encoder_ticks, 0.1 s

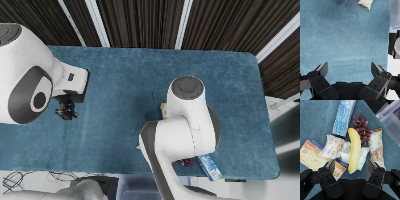R joints 3 -30 25 -160 11 127 100, 303 -108 205, -4 -8 -100, -80 60 -2, 66. L joints 0 -41 1 -153 0 112 45, 329 251 314, 0 -1 -100, -100 -2 0, 85. Camera 145 -21 868, 37 5 -93, 11 -99 -1
2082,1707,2334,231,2178,3494,3180,66,2047,1576,2056,303,2043,3324,2558,85

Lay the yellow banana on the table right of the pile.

2087,1716,2349,216,2202,3512,3227,66,2047,1576,2056,303,2043,3324,2558,85
